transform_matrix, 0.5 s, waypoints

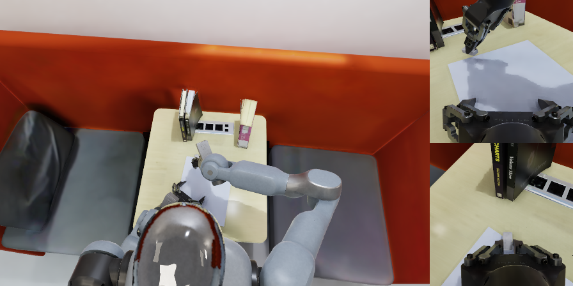R 490 45 34, 45 27 -85, 49 -87 -1, 16. L 358 42 4, 65 -42 -64, -55 -83 -1, 103. Camera -6 -45 1220, 44 2 -90, 7 -100 2
right matrix: 0.742 0.494 0.452 0.490 0.414 -0.869 0.270 0.045 0.527 -0.013 -0.850 0.034; gripper: 0.016
left matrix: 0.526 -0.555 0.645 0.358 -0.361 -0.832 -0.422 0.042 0.771 -0.011 -0.637 0.004; gripper: 0.103

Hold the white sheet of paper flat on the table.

right matrix: 0.527 0.775 0.349 0.458 0.639 -0.632 0.437 0.077 0.560 -0.007 -0.829 0.030; gripper: 0.002
left matrix: 0.528 -0.558 0.641 0.354 -0.362 -0.830 -0.424 0.044 0.768 -0.008 -0.640 -0.009
